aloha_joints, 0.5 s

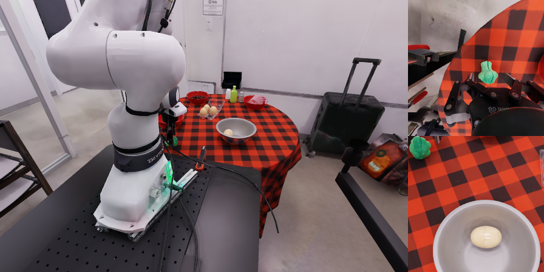R joints 15 36 -2 -151 -2 187 89, 370 84 26, 0 -1 -100, 96 28 0, 82. Camera -344 -266 557, 81 22 -54, 26 -96 0
[0.258, 0.627, -0.041, -2.629, -0.042, 3.263, 1.545, 0.99]

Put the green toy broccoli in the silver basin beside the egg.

[0.246, 0.627, -0.028, -2.629, -0.034, 3.264, 1.530, 0.36]
